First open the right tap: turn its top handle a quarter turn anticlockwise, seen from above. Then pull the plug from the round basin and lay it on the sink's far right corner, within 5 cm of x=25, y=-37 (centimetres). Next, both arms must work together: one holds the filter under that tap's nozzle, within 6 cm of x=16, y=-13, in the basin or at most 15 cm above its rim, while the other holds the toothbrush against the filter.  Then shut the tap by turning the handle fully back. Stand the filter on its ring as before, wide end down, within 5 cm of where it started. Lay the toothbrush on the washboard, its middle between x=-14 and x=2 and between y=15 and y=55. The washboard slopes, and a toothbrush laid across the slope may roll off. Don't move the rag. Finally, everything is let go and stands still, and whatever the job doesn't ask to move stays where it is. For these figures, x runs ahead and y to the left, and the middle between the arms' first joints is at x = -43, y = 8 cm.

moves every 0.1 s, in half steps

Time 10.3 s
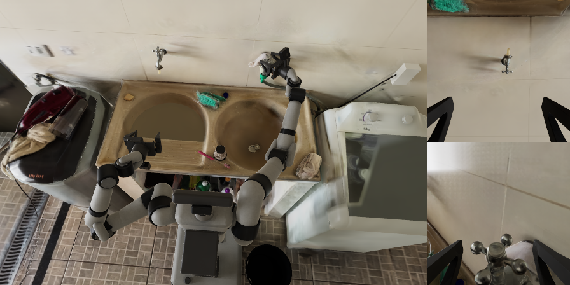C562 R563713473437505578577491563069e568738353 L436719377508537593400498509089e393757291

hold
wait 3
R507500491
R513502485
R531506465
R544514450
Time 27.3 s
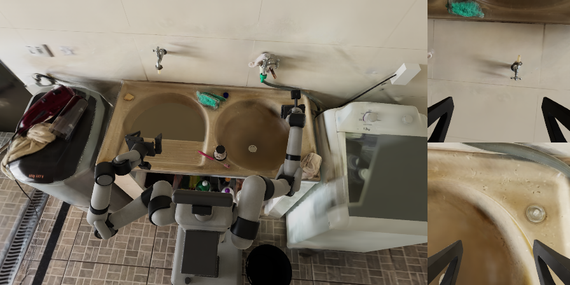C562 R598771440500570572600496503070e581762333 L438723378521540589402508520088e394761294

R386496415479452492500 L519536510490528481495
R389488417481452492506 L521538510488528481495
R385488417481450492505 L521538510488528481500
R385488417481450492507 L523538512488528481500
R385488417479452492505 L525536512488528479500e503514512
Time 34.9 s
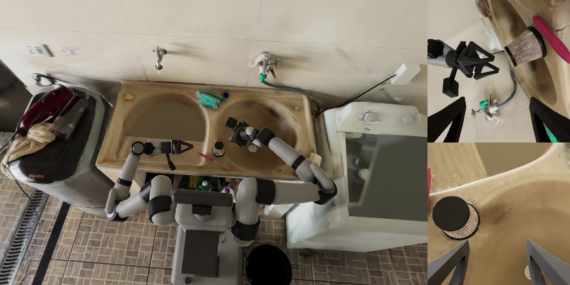C562 R523771399448580531542492590060e596718315 L476769385598518512479588542064e398774311

R470486450475476470527
R468484451475474470518e470468547
R477486466482482477516e473464532
R487484485491490485508
R496488498497496492500
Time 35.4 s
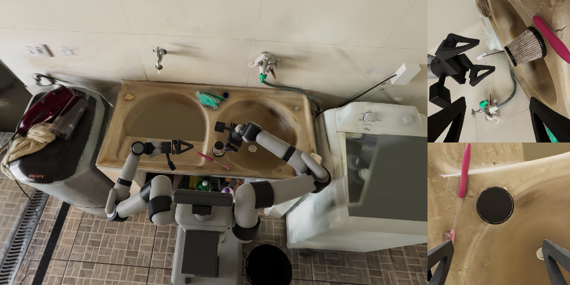C562 R518769390463592511527500596087e591713323 L476769385598518512479588542064e398774311

R496498496
hold
hold
hold
hold
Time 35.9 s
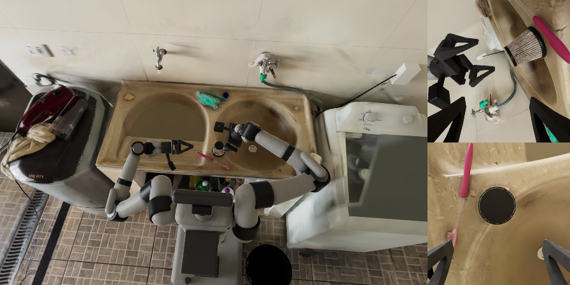C562 R518769390463592510526500596088e591713324 L476769385598518512479588542064e398774311

hold
R494508501
R488516501500498502500
R476534506
R469550509
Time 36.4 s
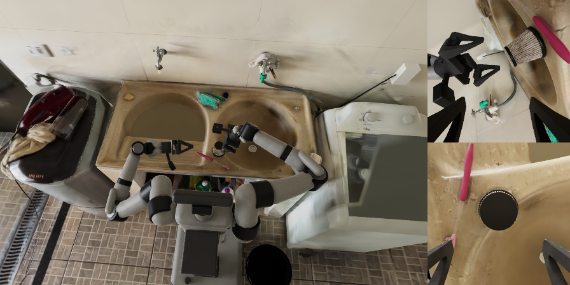C562 R516772390463592509526501597088e590715326 L476769385598518512479588542064e398774311

R465558509502498502495
R468556507502498502495
R477546508502500502493e490524519
R481536508e489516515
R487520509
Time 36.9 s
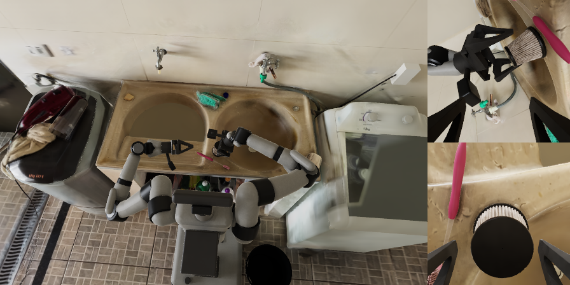C562 R510786391462592508525502597079e587724332 L476769385598518512479588542064e398774311

R489508507
R492504505502500502465
R496502504502500502465
R498500504504500502479
R498500504504500500489
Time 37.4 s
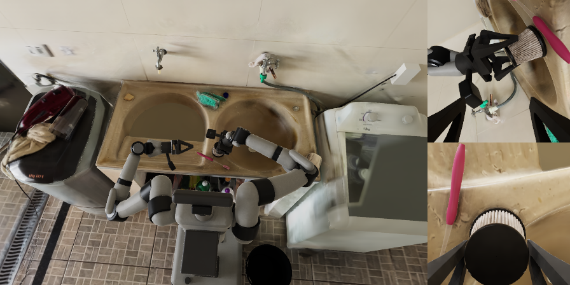C562 R509787391462592508525502597056e587725333 L476769385598518512479588542064e398774311

R498498504502500500489
R498498504502500500490
hold
hold
hold
hold
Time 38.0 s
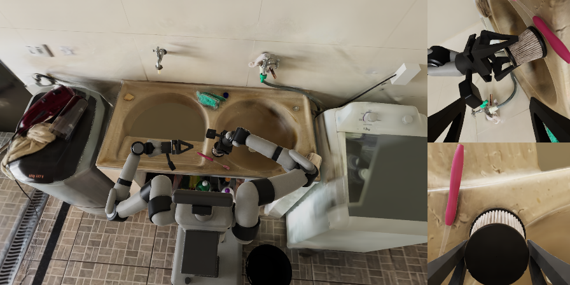C562 R508787392462592509525501597056e587724332 L476769385598518512479588542064e398774311

R500486502 L500500500500500498478
R500472502 L500500500500500500478
R511438511504504506490 L504500498498504496488e519520506
R522410520507508511490 L506504497494508495500e523522514
R548428540518518523490 L514508503483516489500
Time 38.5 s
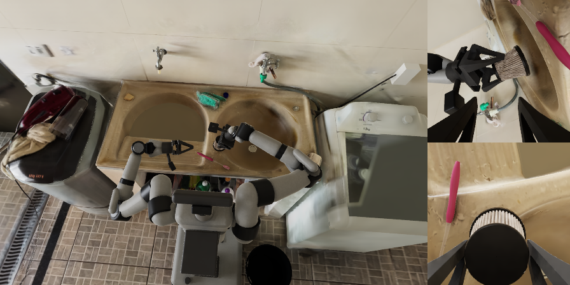C562 R511775396456589516529496596056e589721329 L478770385599515506484591538041e401776314

R561458553525524532490 L518512504475522490500
R575496554525530536490 L522510504466524497500
R575508554523530536490 L524512504460524505500
R571504554525528536490 L518512504460514519500
R571500556527528538490 L513508507460502529500
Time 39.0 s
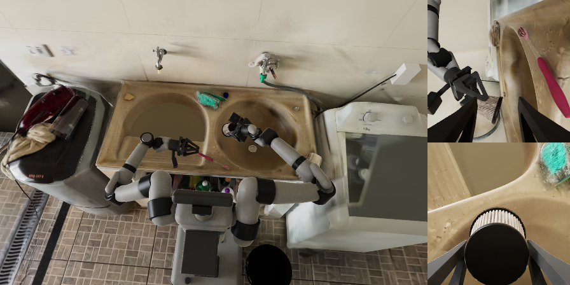C562 R525770412438562548553487584056e597722315 L485775384597516483485599505041e397762327

R579502561527530536490 L505506510463490539500
R577504560525530536490 L499504512468484543500
R571500560525528538490 L495500508469478541500
R569498560527528538490 L498498504469476539500
R572498562529528538490 L498498500467476539500
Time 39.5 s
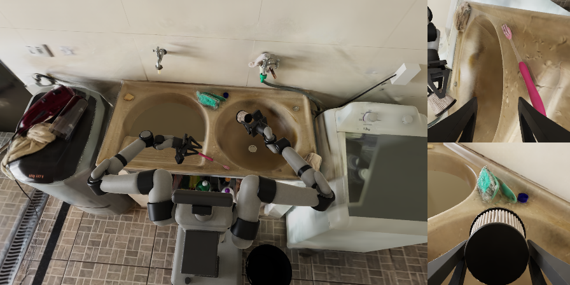C562 R544770428440525576576489564056e599731312 L486778385589544489455584469041e391735330

R563496561529526540490 L498498502467474537500
R557498555525524536490 L496496500467472535500
R548496548523522532490 L498496498467470533500
R531492534516514523490 L498496498466470531500
R522492524511510515490e486546505 L498496498466470531500
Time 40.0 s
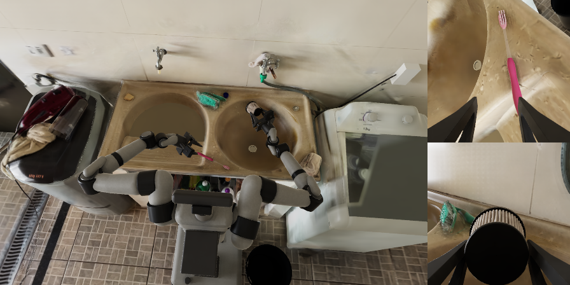C562 R556770439453496588588499547056e596747315 L485778385574566493447552433041e390721327

R511492511507504507490e494528501 L498498496464468529500
R504492504 L502496496464466527500
L502496496464468525500
R500496500 L504494496466468521500
R500496500 L509496493469472517500
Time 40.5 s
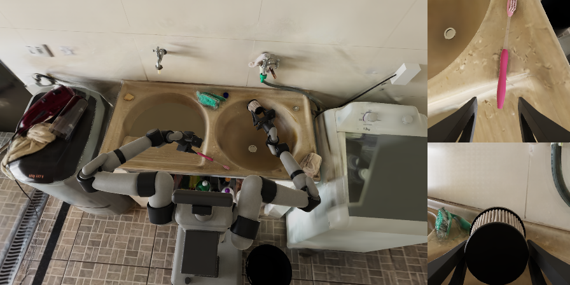C562 R557769440454493589589501546056e595750315 L483778385560580490465515408041e392716328

R500496500 L509496493471476516500
L507496493481484512500
R500496500 L508496495488492505500e513484511
L504500496494496503500e508484505
L501494508
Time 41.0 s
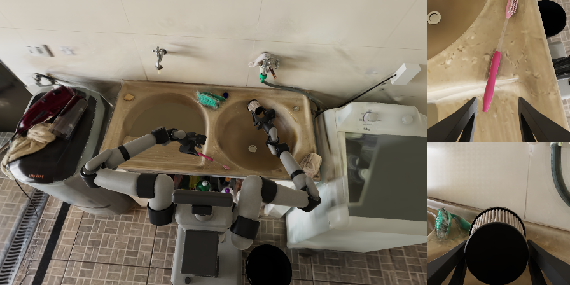C562 R558769440454493589589501546056e595750315 L484779383555582484474499404041e394715331

L503492508
hold
hold
hold
hold
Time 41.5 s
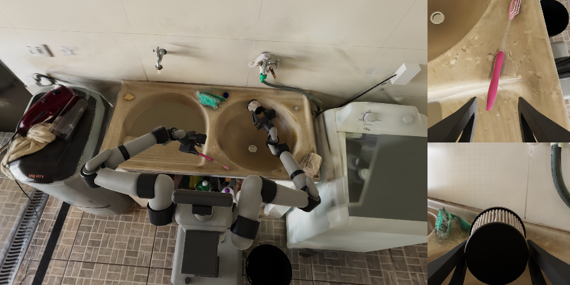C562 R557769440454493589589500546056e595750315 L485778384555582485474500403041e395715332

hold
L506506499500504500500
L510514499500508500500
L522532494498516500496
L527550492498524500500
L539560485496526498494
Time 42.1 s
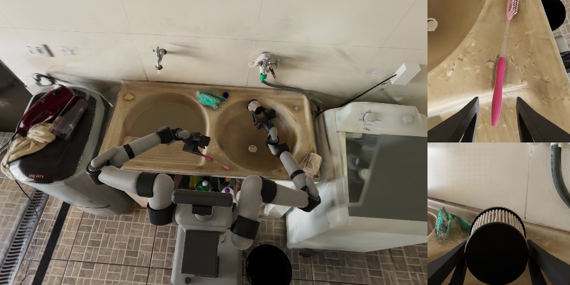C562 R557769440454493589589500546056e595750315 L489784384553583480463501407037e397721336

L541562484496524498500
L531548485498514500500
L521536484e513518515
L511522491
L504514500
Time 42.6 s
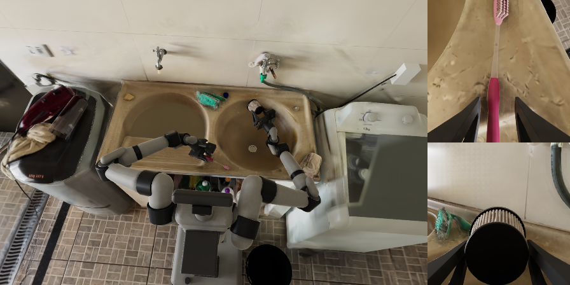C562 R557769440454493589589500546056e595750315 L495794380551582473455499411034e400728341

L502502504502500500466
L498504502502500500466
L496504502500500500481
L496504502500500502490
L496504502500500502490
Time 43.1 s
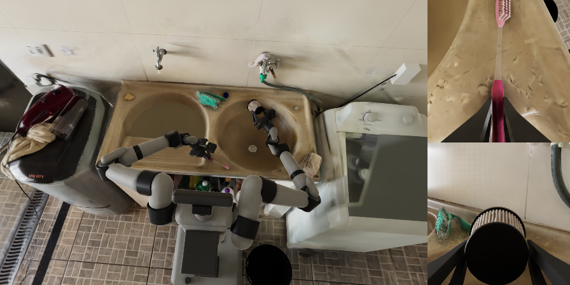C562 R557769440454493589589500546056e595750315 L496793381552582474455500411011e400729342

L496504500500500500490
L496502502
L498502502
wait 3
L498486502
L498470502
L516444519496488500490
L533426535492476499490
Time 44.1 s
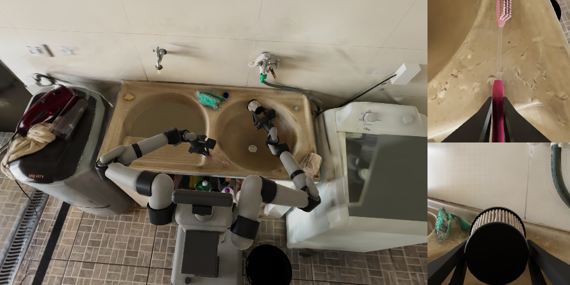C562 R557769440454493589589500546056e595750315 L496788385552582476462497407011e401727343

L555446552488464495490
L563480559485456493490
L565500559481454494490
L569500552479454492490
L569496556481454494490
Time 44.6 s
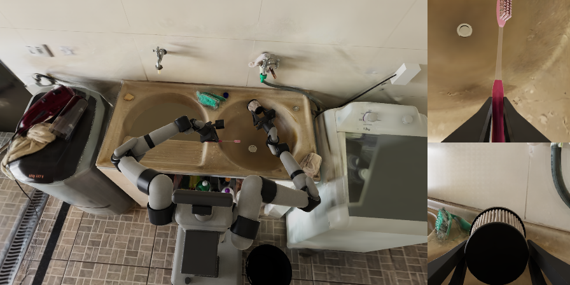C562 R557769440454493589589500546056e595750315 L508783401561578489499487401011e411733353

L569500554481454494490
L573498554481454492490e586582539
L573500554479456492490e597584534
L580500547481466492490
L586494543485474493490
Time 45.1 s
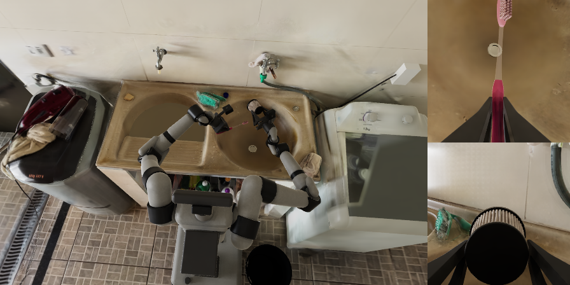C562 R557769440454493589589500546056e595750315 L523785420564576507541472413011e433749363

L583480535494488495490
L579474527
L546466520e538450519
L517458517e513452513
L504466506
